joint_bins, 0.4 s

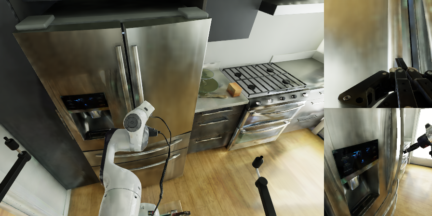R joints -7 -47 -6 -149 -3 154 -4, 471 -106 411, 77 -13 -62, 15 99 -2, 0. Camera -228 -106 1097, 72 -12 -68, -16 -99 0

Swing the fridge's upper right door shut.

129 136 131 133 128 131 130 1
